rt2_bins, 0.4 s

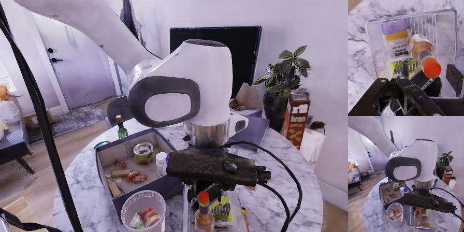R 419 -269 185, -1 0 -100, -41 91 0, 58. Camera 145 -429 568, 67 58 -46, 62 -78 -9

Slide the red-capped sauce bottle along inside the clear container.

0 128 128 125 128 128 128 86
